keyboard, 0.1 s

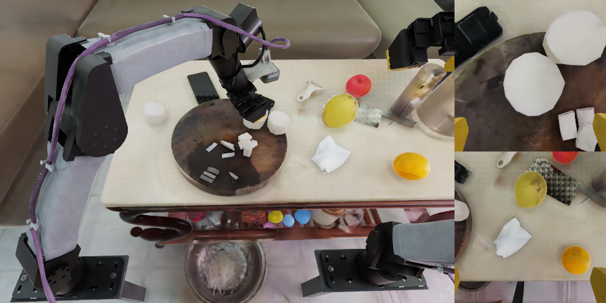R 343 244 362, -2 88 47, 100 1 2, 93. L 56 429 459, 39 91 17, 42 -1 -91, 93. Camera 549, 0 82 58, 100 -1 0

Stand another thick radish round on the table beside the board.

-
